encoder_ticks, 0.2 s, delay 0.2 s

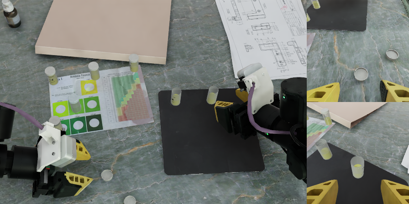R joints 17 86 16 43 -16 -8, 322 -161 60, 74 50 -45, 56 -83 -1, 47. L joints -8 78 13 8 58 53, 180 122 44, 12 -89 -44, -99 -13 -1, 43. Camera -112 2 711, 55 -1 -83, 0 -100 1
2238,3029,2230,2533,1868,1960,47,1961,2931,2197,2143,2703,2646,43

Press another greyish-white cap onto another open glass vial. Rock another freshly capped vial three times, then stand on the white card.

2263,3178,2277,2659,1889,1968,47,1896,3017,2202,2282,2682,2585,43
